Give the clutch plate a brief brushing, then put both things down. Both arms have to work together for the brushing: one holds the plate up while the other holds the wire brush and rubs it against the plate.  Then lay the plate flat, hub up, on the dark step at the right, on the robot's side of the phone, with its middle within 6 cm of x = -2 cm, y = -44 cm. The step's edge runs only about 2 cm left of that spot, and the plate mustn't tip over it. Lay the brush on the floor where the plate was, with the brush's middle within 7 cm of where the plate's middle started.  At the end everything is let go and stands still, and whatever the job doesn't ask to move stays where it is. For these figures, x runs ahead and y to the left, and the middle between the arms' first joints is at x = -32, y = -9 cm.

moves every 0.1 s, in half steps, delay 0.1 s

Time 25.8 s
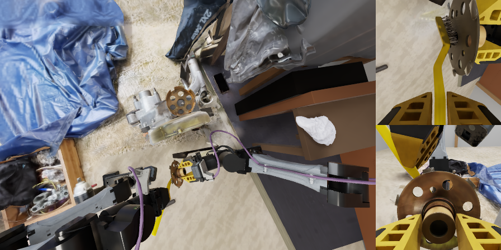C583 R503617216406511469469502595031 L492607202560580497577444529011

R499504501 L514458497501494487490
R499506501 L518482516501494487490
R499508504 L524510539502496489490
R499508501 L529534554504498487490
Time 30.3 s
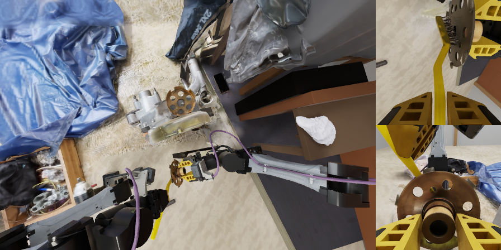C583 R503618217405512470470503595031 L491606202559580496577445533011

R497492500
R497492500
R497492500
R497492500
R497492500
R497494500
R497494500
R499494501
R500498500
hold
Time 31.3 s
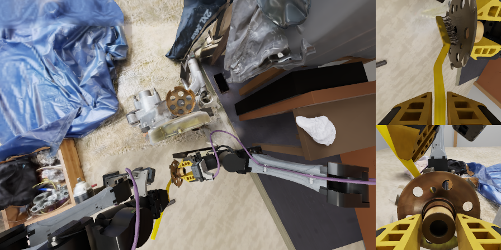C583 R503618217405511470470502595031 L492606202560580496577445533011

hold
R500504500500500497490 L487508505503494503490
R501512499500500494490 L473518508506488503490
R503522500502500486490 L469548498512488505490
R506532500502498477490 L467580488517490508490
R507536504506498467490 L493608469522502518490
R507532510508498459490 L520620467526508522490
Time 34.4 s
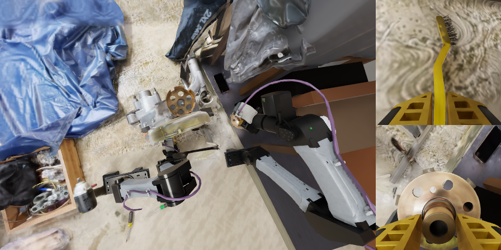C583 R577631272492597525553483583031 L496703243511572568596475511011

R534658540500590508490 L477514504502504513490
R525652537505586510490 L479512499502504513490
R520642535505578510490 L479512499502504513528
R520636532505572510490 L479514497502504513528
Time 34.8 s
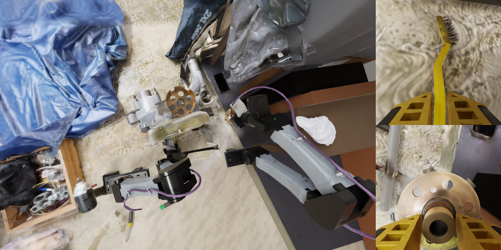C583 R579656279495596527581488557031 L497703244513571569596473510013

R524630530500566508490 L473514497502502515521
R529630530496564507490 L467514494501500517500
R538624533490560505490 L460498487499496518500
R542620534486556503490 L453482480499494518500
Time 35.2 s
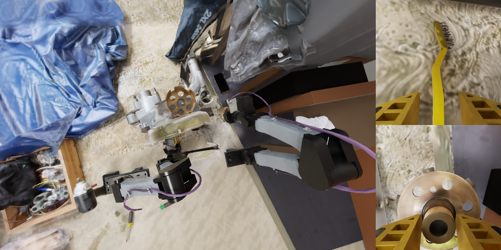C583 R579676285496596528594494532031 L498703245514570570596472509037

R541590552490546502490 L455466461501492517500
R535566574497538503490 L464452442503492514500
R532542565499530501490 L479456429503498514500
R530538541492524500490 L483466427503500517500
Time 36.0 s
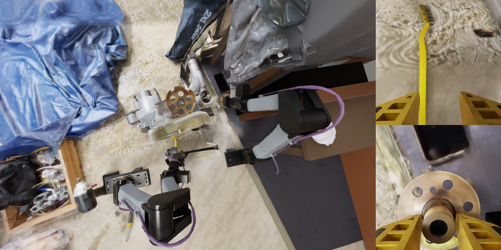C583 R584688311499592539600499505031 L502693229518571568595470506037

R514534461480512501490 L469494504508496515500
R515538454479510499490 L472494504508498515500
R517538453477508498490 L475492504508498512500
R517538453477508498490 L475492504508498512500
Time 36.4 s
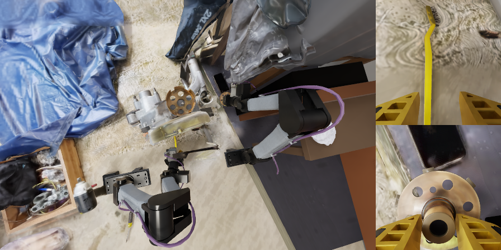C583 R584688312498591541600500503031 L501694229516571568596472507037

R515534457479508499490 L477494504508498512500
R513522463483506498490 L479498502503500511500
R507514471486502498490 L483500501502500510500
R503508479490500499490 L489500500
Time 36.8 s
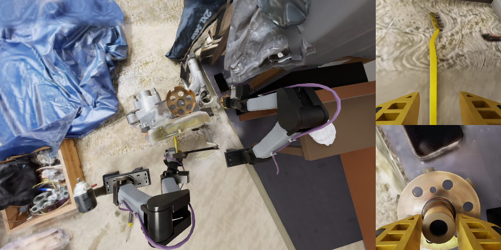C583 R586691309500594535600501500031 L499693230513570570597475507037

R502506486493500499490 L494500500
R501504493
R501502496
hold
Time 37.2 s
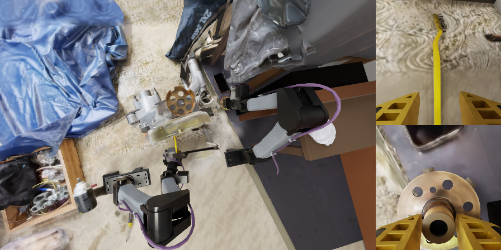C583 R586692307500595532600500500031 L498693230511570571597477507037

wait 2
R504504501
R507510501
R509510503
R507510507
R506508514506498500490
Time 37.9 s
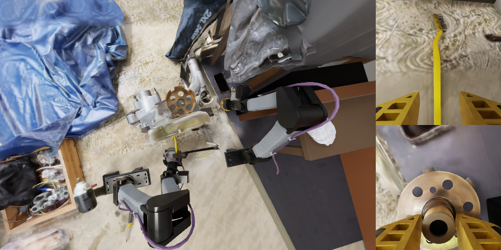C583 R587694305501596529600500498031 L498693230511570571597477507037

R503506517507496498490
R502506521508496500490
R502506524510496501490
R501504525511494500490
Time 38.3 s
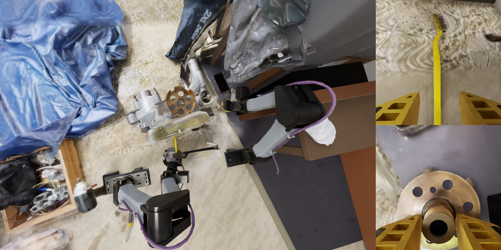C583 R588697304501596528600500497031 L498693230511570571597477507037

R499506524511494500490
R497506524510494498490
R497508521508494500490
R500500500500500500490
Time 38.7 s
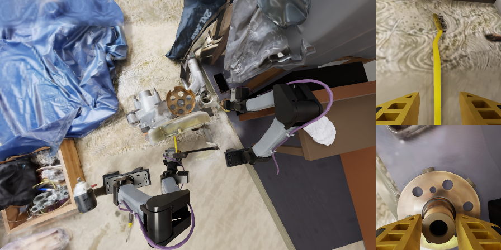C583 R589698305501596529600500497031 L498693230511570571597477507037

R500500500
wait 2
R500502494497500500518
R500504489494500500518
R499488477492502500516
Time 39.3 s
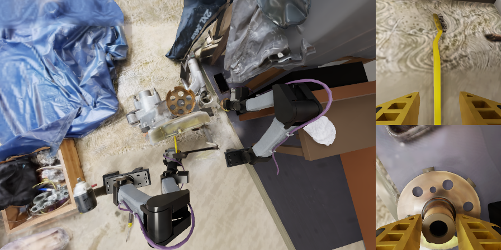C583 R589698306501595530600500497039 L498693230511570571597477507037

R502472466487502499500
R494438445493504499500
R485406431
R476408426503502500500
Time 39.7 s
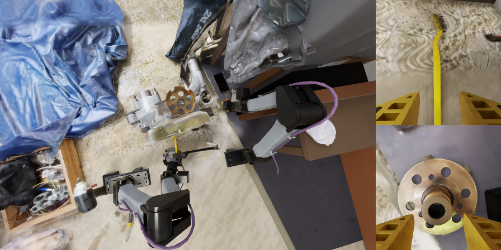C583 R589694301501596527600500495047 L498693230511570571597477507037

R472430430504500498500
R478464439501498499500
R488480448500498497500
R497488468
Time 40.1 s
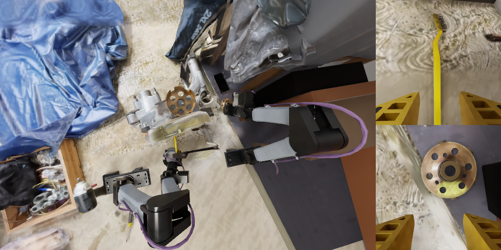C583 R584683293499596530600502496047 L498693230511570571597477507037

R499488483
R501490490
R502492489
R502492489
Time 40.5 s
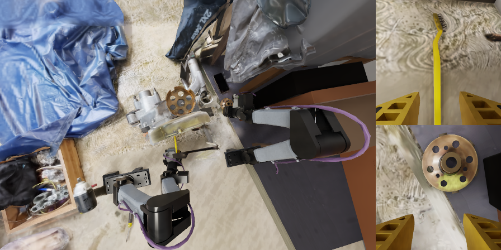C583 R584683291499596529600503496047 L498693230511570571597477507037

R502492489
R504492493
R504496496
R504500496
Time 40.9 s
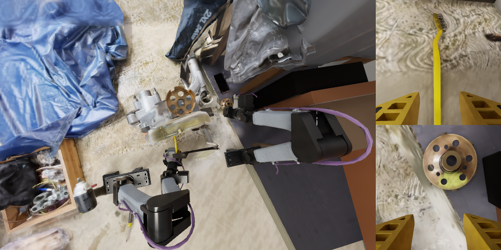C583 R584682290499595530600502496047 L498693230511570571597477507037

R501502496
hold
hold
hold
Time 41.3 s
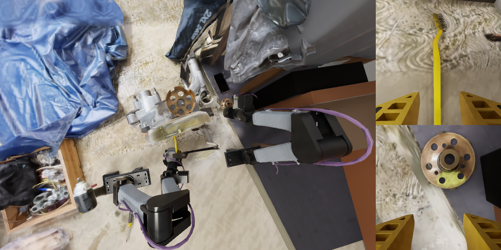C583 R584682290501595530600501496047 L498693230511570571597477507037

hold
hold
hold
hold
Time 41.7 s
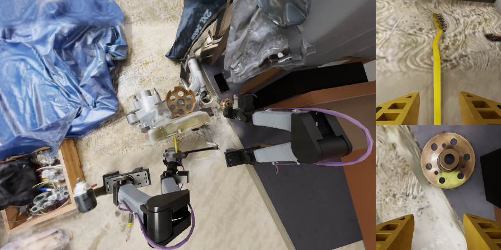C583 R584682290501595530600501496047 L498693230511570571597477507037

hold
hold
hold
hold
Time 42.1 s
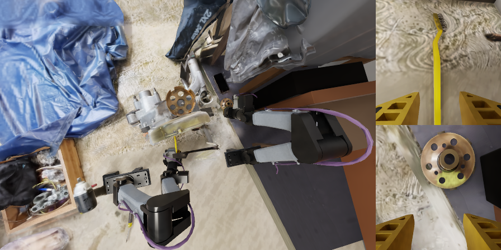C583 R584682290501595530600501496047 L498693230511570571597477507037

hold
hold
hold
hold
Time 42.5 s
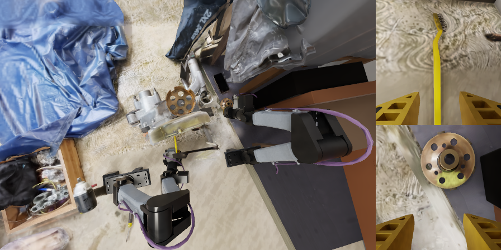C583 R584682290501595530600501496047 L498693230511570570597477507037

done
